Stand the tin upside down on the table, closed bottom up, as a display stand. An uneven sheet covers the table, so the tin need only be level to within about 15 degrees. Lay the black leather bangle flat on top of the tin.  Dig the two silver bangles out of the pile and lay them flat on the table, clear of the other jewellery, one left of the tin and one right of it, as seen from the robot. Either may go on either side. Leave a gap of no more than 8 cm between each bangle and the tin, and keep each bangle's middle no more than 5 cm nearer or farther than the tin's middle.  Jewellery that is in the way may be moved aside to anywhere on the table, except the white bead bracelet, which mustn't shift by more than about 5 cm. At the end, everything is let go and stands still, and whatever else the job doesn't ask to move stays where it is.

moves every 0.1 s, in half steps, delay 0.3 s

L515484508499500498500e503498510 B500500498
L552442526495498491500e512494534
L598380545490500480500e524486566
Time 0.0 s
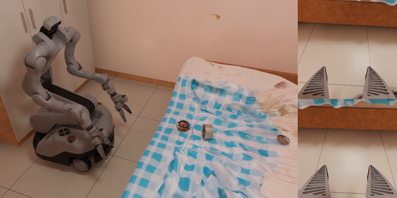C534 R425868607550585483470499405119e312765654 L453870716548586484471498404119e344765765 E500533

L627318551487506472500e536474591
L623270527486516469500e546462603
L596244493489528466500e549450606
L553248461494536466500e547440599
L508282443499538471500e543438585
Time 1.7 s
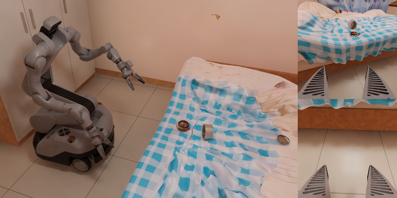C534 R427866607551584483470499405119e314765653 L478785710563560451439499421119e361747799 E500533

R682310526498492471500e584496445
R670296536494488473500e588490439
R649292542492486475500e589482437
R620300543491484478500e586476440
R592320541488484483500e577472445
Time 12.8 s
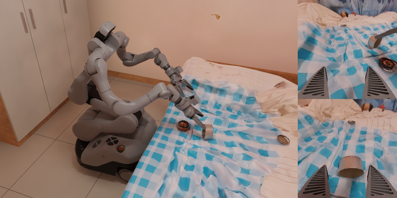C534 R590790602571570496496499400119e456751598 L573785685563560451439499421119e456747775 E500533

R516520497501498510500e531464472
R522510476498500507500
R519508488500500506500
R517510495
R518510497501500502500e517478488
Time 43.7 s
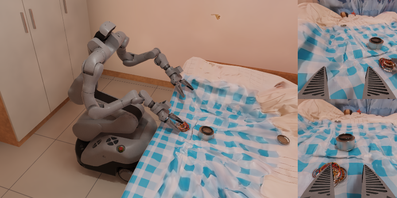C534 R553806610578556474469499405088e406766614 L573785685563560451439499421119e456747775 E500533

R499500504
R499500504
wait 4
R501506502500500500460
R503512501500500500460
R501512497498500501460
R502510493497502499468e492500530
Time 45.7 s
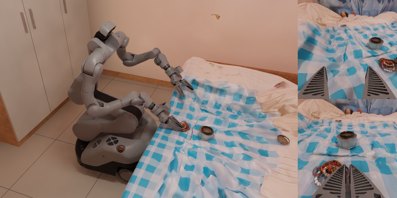C534 R554811612579556475470500405011e404766620 L573785685563560451439499421119e456747775 E500533

R501506491
R501506491e500500513
R501506491e500500515
R500508494
R500508492
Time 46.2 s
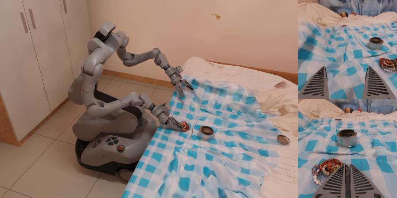C534 R554812612579556475470500405011e404766621 L573785685563560451439499421119e456747775 E500533

R501506491
R501508491
R500508492
R498506492
R500504492
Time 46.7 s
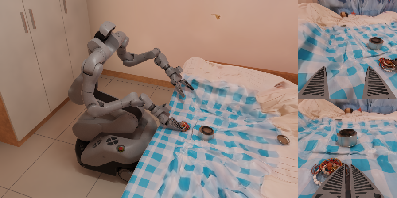C534 R554813612579556475470500405011e404766622 L573785685563560451439499421119e456747775 E500533

R500502492
R500502492
R500502492
R500502492
R500502492
R500502494
R498502494
R498502494
R498502494
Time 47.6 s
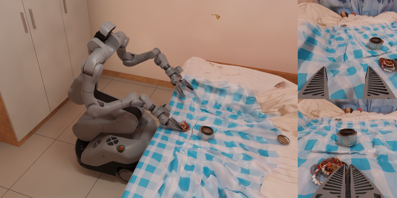C534 R554814612579556475469500405011e404766622 L573785685563560451439499421119e456747775 E500533

R499500496
R499500496
R499502496
R499502496
R499502496
R499502496
R499502496
R499502496500500500495
R499502496500500500495
R500500500500500500495
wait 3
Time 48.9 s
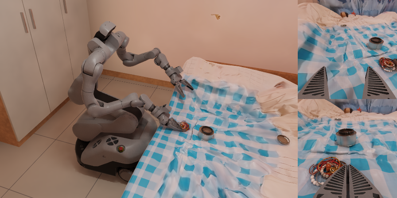C534 R554814611579556474469499405003e404766622 L573785685563560451439499421119e456747775 E500533

hold
R501492502487500504506
R501484502472500511500
R503480503466500513500
R505476503468498510500
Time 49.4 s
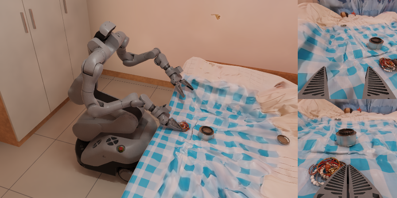C534 R554814611578556473469497405001e405766623 L573785685563560451439499421119e456747775 E500533

R504476501468498510500e528494542
R505474496467500508500e526492551
R502480506469500509500
R500478494468500510500
R499480484477500507500
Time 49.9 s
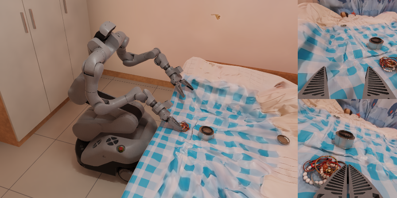C534 R554809609573553456471465411001e412765628 L573785685563560451439499421119e456747775 E500533

R497484478485500505500e500496519
R495486478489498504500e492496521
R491498486
R492494480498500501500
R492492475
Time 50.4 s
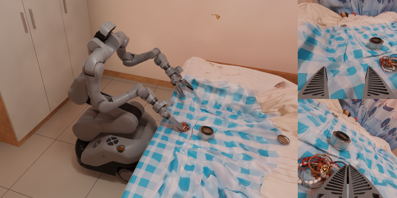C534 R553805605569546444474444421001e416764633 L573785685563560451439499421119e456747775 E500533

R492494475
R492494475e485500500
R494494479e484500501
R493498492
R498488488506486498500
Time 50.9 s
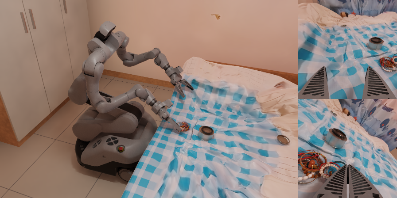C534 R551804599569546444475442422001e413765631 L573785685563560451439499421119e456747775 E500533

R499482484510476497500
R497486484506482498500
R498486494508478498500
R504482499513470496500
R505474494513466494500
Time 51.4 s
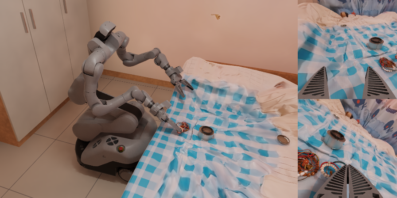C534 R550801595574547452482446418001e407766622 L573785685563560451439499421119e456747775 E500533

R502476499511464495500
R500478500511464495500
R501480502513466494500
R498488507508480498500
R497500509502492499500
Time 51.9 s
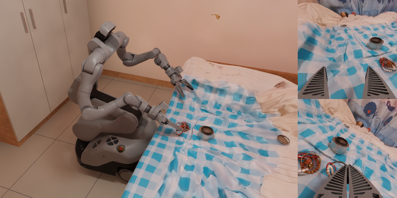C534 R551797593585548479503455411001e398763601 L573785685563560451439499421119e456747775 E500533

R499500511
R500498508
R500498506
R500498506
R502498506
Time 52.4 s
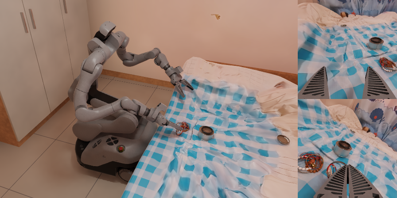C534 R551795593588547491513458410001e394759591 L573785685563560451439499421119e456747775 E500533

R501498504
hold
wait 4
R506488500
R510478499
R513474496
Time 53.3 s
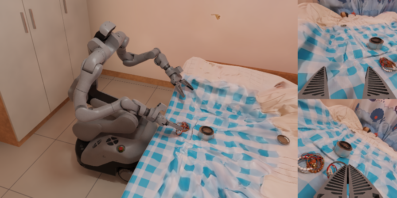C534 R551795593588547491513459410001e394759591 L573785685563560451439499421119e456747775 E500533

R513472496
R511476496
R507486496
R503496497
hold
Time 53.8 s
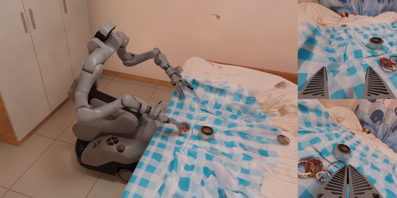C534 R553789594588547492513459410001e397759590 L573785685563560451439499421119e456747775 E500533

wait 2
R503504497e506502500
R514510491501498502500e514502498
R531522486503496503500e527502494
R549524475503494501500e539502490
R560526469504492501500e547502490
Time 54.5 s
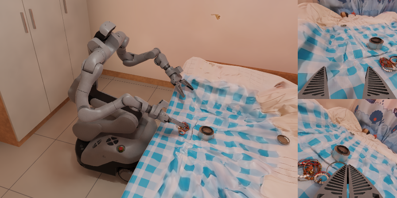C534 R555789593588547492514459410001e399760590 L573785685563560451439499421119e456747775 E500533

R567528459504492501500e557500487
R573526450504492501500e564496484
R575522445504490501500e570494483
R573518444504488501500e574490481
R568514441504488501500e574486481
